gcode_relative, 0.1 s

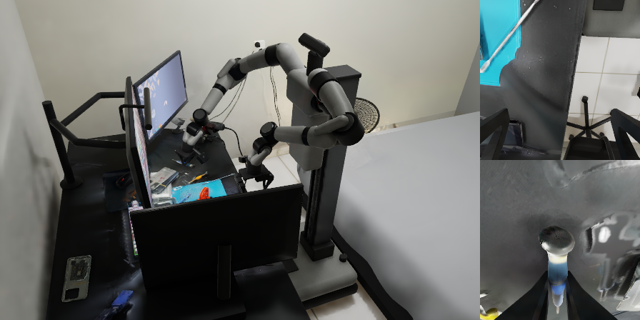R 480 -242 24, 15 -20 -97, 79 61 -1, 14. L 310 187 135, 1 1 -100, -100 -3 -1, 89. Camera 765 1258 1070, -29 -77 -56, -94 35 0

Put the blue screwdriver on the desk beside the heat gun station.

T1 G91 G1 X0.1 Y-7.0 Z2.0 A-0.8 B-1.5 C2.6 S0.0
